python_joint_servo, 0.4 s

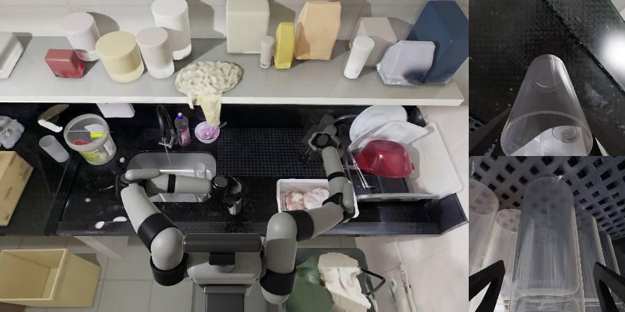R joints -40 48 -27 -74 -73 -36 -56, 586 -408 104, 40 -31 -86, 64 77 1, 82. L joints -69 33 -87 -125 -18 41 -70, 304 -23 106, 0 0 -100, -71 71 0, 61. Camera -172 -30 1235, 52 1 -85, 1 -100 0
right.servo_j([-0.706, 0.833, -0.474, -1.292, -1.270, -0.629, -0.979])
right.gripper.move(0.082)
left.servo_j([-1.208, 0.570, -1.522, -2.183, -0.308, 0.714, -1.226])
left.gripper.move(0.061)

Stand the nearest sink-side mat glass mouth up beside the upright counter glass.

right.servo_j([-0.706, 0.826, -0.470, -1.282, -1.272, -0.639, -0.979])
right.gripper.move(0.018)
left.servo_j([-1.205, 0.571, -1.520, -2.181, -0.306, 0.714, -1.225])
left.gripper.move(0.083)
